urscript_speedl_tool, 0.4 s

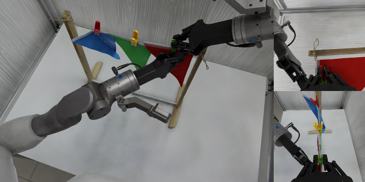R 99 426 321, -76 60 24, 30 0 95, 13. L 119 468 302, 89 -4 46, 5 100 -2, 8. Camera 897, 0 92 40, 100 0 0

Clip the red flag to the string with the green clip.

speedl(in_tool([0.001, 0.000, 0.001, 0.00, 0.01, 0.01]), a=5) # right
rq_move(134) # right
speedl(in_tool([0.000, 0.000, 0.000, 0.00, 0.00, 0.00]), a=5) # left
rq_move(255) # left
